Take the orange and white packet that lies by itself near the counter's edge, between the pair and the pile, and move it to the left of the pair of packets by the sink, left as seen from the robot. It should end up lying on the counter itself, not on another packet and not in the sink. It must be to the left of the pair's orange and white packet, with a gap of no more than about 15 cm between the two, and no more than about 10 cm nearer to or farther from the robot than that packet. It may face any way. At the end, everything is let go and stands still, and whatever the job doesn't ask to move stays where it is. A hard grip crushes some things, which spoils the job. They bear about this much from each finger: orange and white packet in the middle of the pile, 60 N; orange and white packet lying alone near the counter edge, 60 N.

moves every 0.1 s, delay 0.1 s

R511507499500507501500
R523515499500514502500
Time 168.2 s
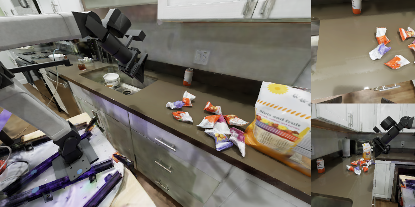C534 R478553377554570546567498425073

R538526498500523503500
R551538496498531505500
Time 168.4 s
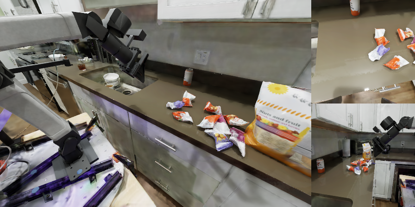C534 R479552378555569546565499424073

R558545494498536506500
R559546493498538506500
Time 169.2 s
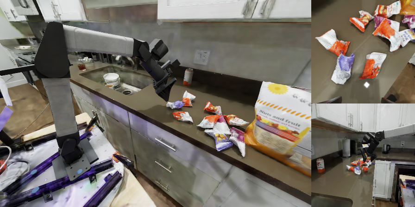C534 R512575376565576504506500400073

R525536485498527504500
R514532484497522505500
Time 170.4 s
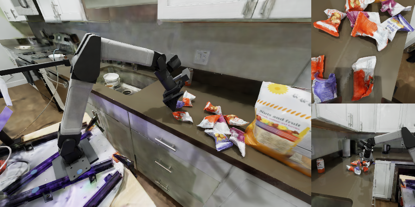C534 R523588372559579480472497404073

R502495501
R502495502
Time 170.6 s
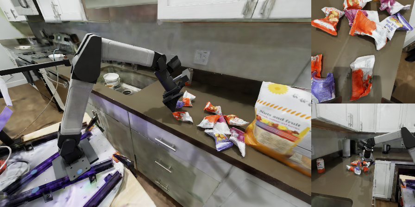C534 R523588372558579480471497404073

R502496502
R501497501
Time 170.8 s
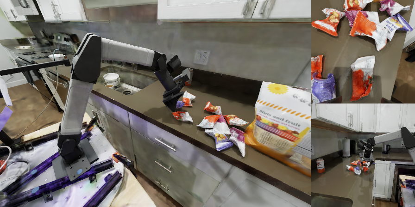C534 R524588372558579480471497404073

hold
hold
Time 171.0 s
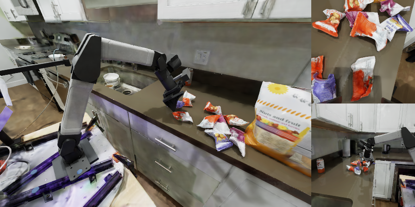C534 R524588372559579480471497404073

hold
R509510498
R518521495
R526531493501500499500
R530540494
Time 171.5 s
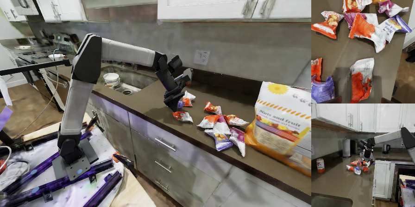C534 R526589370559578479469498405073

R525538498
R519533502501497500500
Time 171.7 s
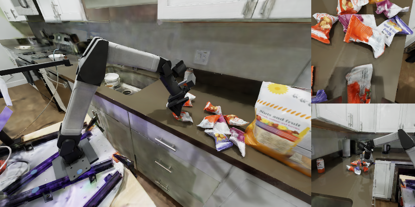C534 R530594367559578477467497406073

R513523506501496500500
R509518507502496500500
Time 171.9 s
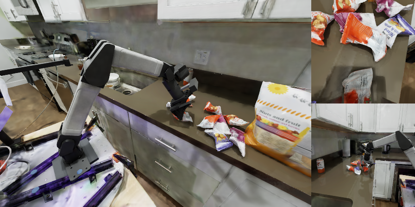C534 R533597366558578477467497406073

R506514507502496500500
R504512507502496501500
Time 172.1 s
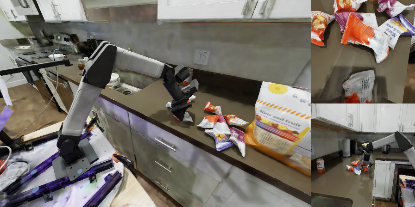C534 R534598367559577477467497406073

R503512506501496501500
R501512506501496502500
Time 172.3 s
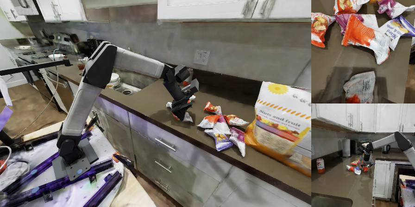C534 R535598367560577477467497406073

R501512506501496502493
R501512506501496502493
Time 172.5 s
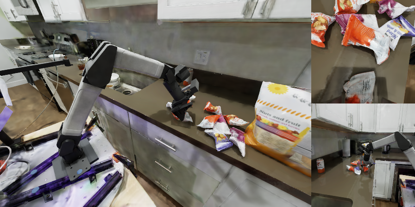C534 R535598367560577477467497405071

R501511505501497502487
R500508504501498501487
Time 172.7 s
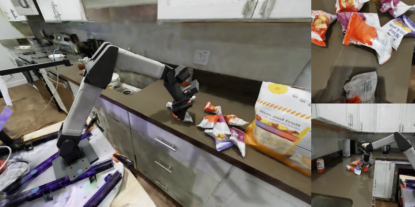C534 R535600367560577478469497405062

R500504502501499500487
R499502502501499500487
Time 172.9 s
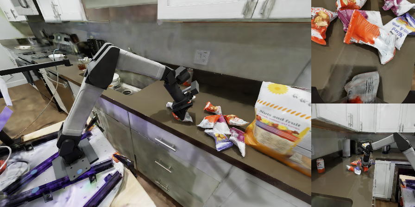C534 R535601368559578479470498405049

R498502500500500501493
R497502498500500501487
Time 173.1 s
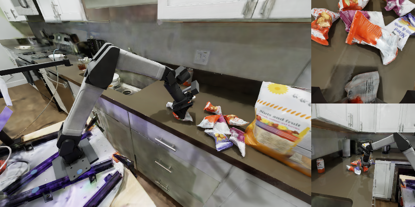C534 R536601369560578480470499404045

R497502498499501501493
R497502498499501501493
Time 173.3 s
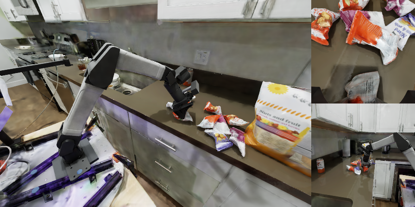C534 R536601369560578481471499404044

R497486499499501501493
R497470499
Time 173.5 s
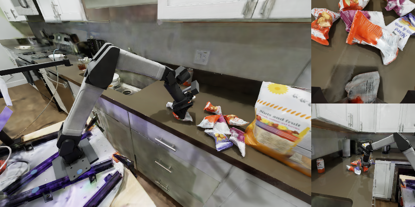C534 R536601369560578481471499404044

R496447502
R497427507
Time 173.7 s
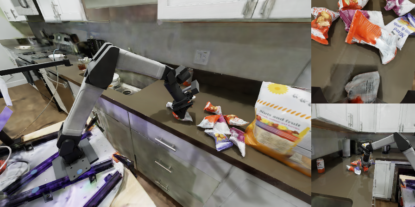C534 R535599368559578480471498404044

R498440506
R493467501
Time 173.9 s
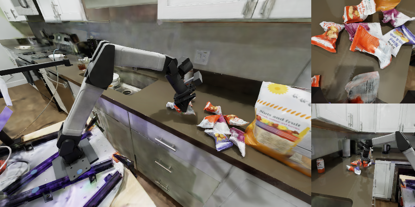C534 R538586370562577482471501404044

R485497497497501505490
R484505496496501507490
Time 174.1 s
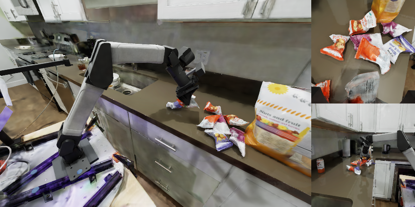C534 R538581370563576482471502404044

R490502499498501503490
R495499501
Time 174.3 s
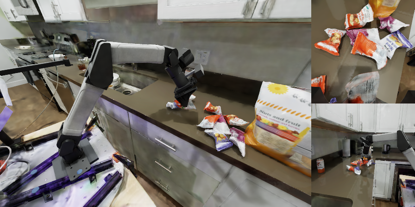C534 R536582369560578481470499405043

R500496503
R503495501
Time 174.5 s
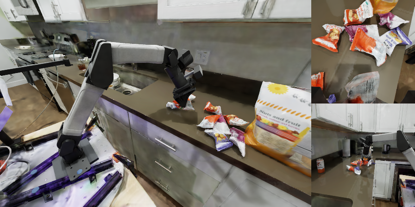C534 R534583370558579480470498405043

R504495500
R504495499
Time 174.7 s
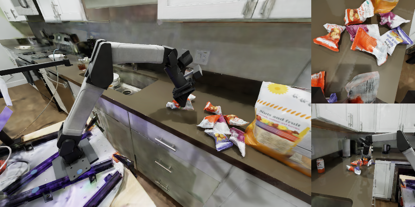C534 R534583370558579480470498405043

R504495499
R504496500
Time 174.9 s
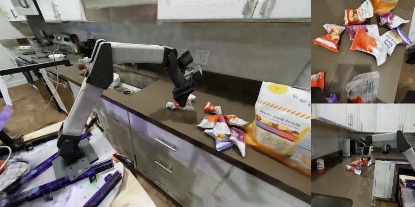C534 R534583370558579480470497405043

R503496500
R503496500
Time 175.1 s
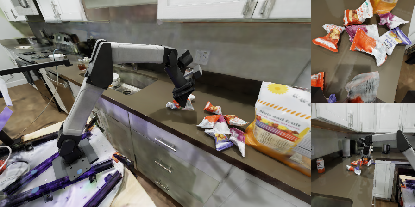C534 R534583370558579479470497405043

R503496501
R500495512501495499490
R496493524501490499490
R492492538501483499490
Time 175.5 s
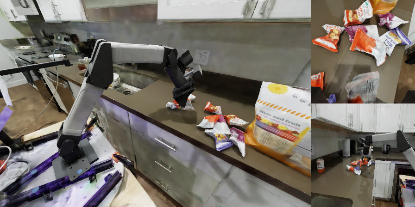C534 R534583370558579479470497405043

R489491549501478499490
R491493545502479499490
